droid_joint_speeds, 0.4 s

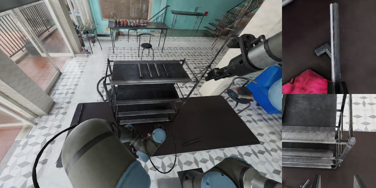R joints -74 -59 -103 -81 84 12, 400 -403 659, 48 1 -88, 3 -100 0, 45. L joints -140 -132 -112 -13 94 -16, 309 -196 88, 21 -15 -97, -56 -83 0, 11. Camera 75 1 952, 64 -12 -76, -12 -99 6

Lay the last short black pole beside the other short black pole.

[0.00, 0.00, 0.00, 0.00, 0.00, 0.00, 0.48, -0.19, -0.34, 0.82, -0.46, -0.10, 0.45, 1.00]
